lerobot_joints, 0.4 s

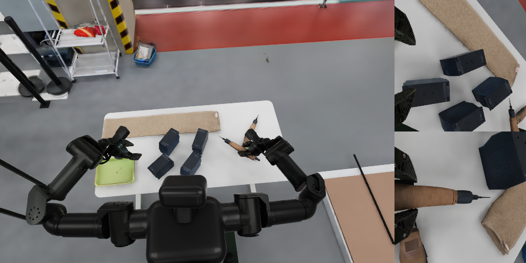R joints -22 -70 34 -101 -39 35 36, 464 -331 70, 36 45 -81, 77 -63 -1, 43. L joints -36 79 -20 -129 70 69 -24, 415 254 253, 35 -44 -83, -79 -62 0, 69. Camera -157 -48 1408, 50 -2 -87, -6 -100 -2
{"right_j1.pos": -22.1, "right_j2.pos": -70.1, "right_j3.pos": 33.7, "right_j4.pos": -100.8, "right_j5.pos": -39.4, "right_j6.pos": 35.5, "right_j7.pos": 36.0, "right_grip.pos": 45, "left_j1.pos": -36.1, "left_j2.pos": 79.0, "left_j3.pos": -19.5, "left_j4.pos": -129.2, "left_j5.pos": 70.0, "left_j6.pos": 68.9, "left_j7.pos": -23.6, "left_grip.pos": 73}

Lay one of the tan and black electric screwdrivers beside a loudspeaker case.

{"right_j1.pos": -20.0, "right_j2.pos": -73.2, "right_j3.pos": 36.2, "right_j4.pos": -99.8, "right_j5.pos": -29.4, "right_j6.pos": 20.9, "right_j7.pos": 49.2, "right_grip.pos": 0, "left_j1.pos": -36.1, "left_j2.pos": 79.0, "left_j3.pos": -19.5, "left_j4.pos": -129.2, "left_j5.pos": 70.0, "left_j6.pos": 68.9, "left_j7.pos": -23.6, "left_grip.pos": 73}
